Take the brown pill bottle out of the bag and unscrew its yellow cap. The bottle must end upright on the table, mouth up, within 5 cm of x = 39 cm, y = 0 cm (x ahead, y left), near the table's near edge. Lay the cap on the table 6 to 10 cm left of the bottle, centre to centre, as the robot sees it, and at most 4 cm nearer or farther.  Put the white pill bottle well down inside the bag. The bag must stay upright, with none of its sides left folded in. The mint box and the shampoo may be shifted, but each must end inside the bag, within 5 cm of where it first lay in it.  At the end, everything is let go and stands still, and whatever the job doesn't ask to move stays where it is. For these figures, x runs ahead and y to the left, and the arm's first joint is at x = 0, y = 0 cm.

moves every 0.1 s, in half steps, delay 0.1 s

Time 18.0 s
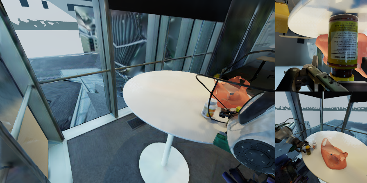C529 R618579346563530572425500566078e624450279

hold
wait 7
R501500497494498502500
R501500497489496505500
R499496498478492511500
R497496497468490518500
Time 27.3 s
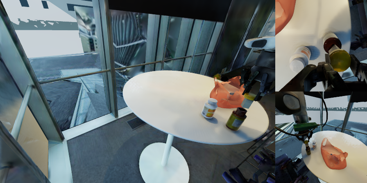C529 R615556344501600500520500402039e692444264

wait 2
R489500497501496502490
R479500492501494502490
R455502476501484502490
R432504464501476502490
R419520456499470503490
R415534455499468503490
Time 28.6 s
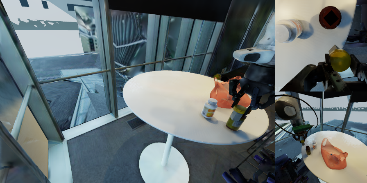C529 R599566333501600501541501409039e682442270

R483580505496492501490
R490588507
R492590509
R493586511
R496582514
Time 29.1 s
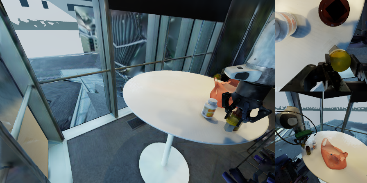C529 R597581331499600499543499410039e666440274

R497572516
R498562520
R500552519
R500538521
R500530521
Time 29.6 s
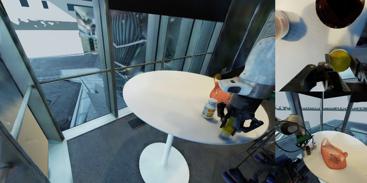C529 R597590331500600498543499410039e654440275

R500526519
R498524520
R497526518
R495522518
R495520516
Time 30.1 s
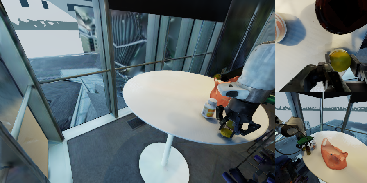C529 R598594332500600498543498410039e648441275

R495518516
R493514517
R493510519
R496508520
R494506521
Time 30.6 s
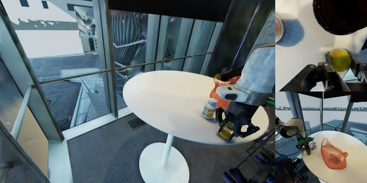C529 R598596331500600498543498410039e644442274

R494504521
R495504518
R496502514
R498502507
hold
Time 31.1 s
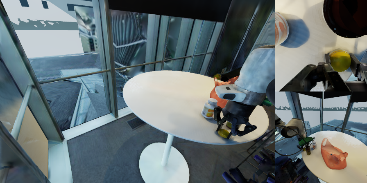C529 R597596334500600500544500410039e642442274

hold
hold
hold
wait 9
R499498498500502500540
R499498498500502500540
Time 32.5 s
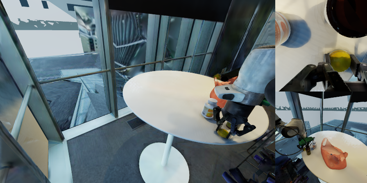C529 R597596334501600500545500410044e641443274

R502498499500502500540
R502498499500502500540
R503498501500502500530
R502498499500502500521
R502498499500500500512
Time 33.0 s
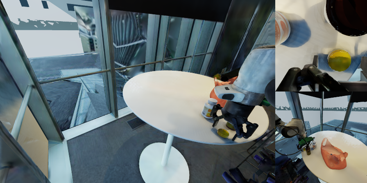C529 R597596334500600500544500410086e641443274

hold
hold
hold
hold
hold
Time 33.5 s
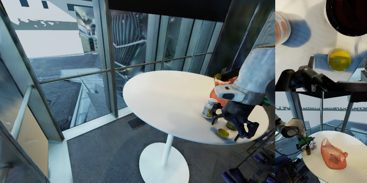C529 R597596334500600500544500410088e642442274

hold
hold
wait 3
R500492500
R500486500
R500456500
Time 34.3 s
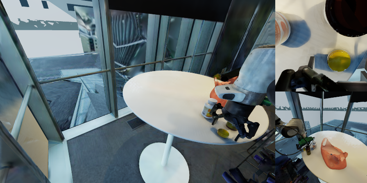C529 R597596334501600501544501410088e645442275

R501430496
R498392494
R494364494495504506500
R495358518496504508500
R496364541496504508500
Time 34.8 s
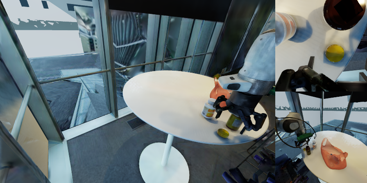C529 R597578335501600501544500410088e664440275

R499400570
R500434586
R501464596501496496500
R500490601500496492500
R497504599500496492500
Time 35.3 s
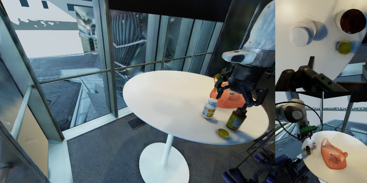C529 R598567347496600501542502409088e673441275

R494512594499496490500
R491512572501496489500
R487520560501496491500
R486526550502496493500
R487528546501496496500
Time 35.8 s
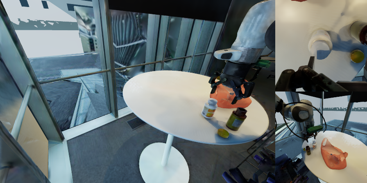C529 R598569357498600499542500409088e661440276

R487526546503496495500
R488524543503496495500
R487518540503494497500
R486518536503494497500
R488518535503496497500
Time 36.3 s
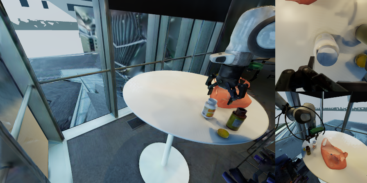C529 R598572360499600498542499409088e651441277

R487520533
R489518533
R490514528
R489510524
R488508521
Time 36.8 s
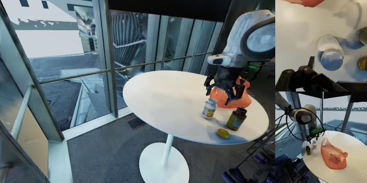C529 R599574362501600499542499409088e646442277

R485506519
R485506519
R488506516
R493506513
R496504508
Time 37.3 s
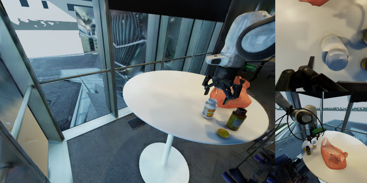C529 R597575365501600500543499410088e643443277

hold
hold
R499496498
R501496496
R501496496
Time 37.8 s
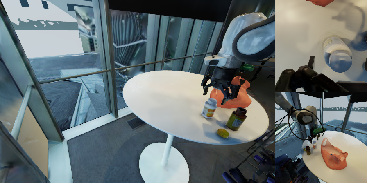C529 R597575366501600500543500410088e641443278

R498498494
R498496494
R498496494
R498498494
R498498494
R500498494
R500500494
R503502495
R503502495
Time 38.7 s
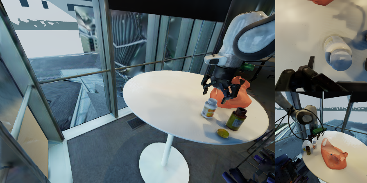C529 R597575365500600500543500410088e642443278

R503504495
R503502497
hold
hold
hold
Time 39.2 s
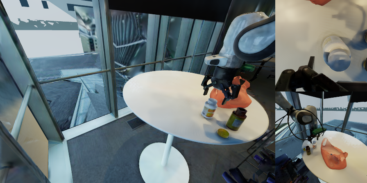C529 R597575365500600500543499410088e642443278

hold
R498512501502500499460
R496522499502500499460
R496522499502500499460
R497518503502500499460
R500514508502500499460
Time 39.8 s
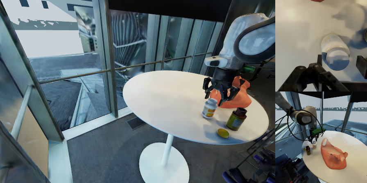C529 R596576363500600499544499410054e642443278

R502512512502500499460
R502512512502500499460
R501512510502500499462
R501502510502500499462
R501492510503500497462
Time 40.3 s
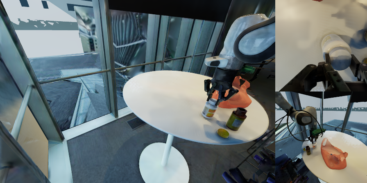C529 R596576363499600499544499410039e643443278

R504464511
R506436513
R514398519
R523366520
R532344523
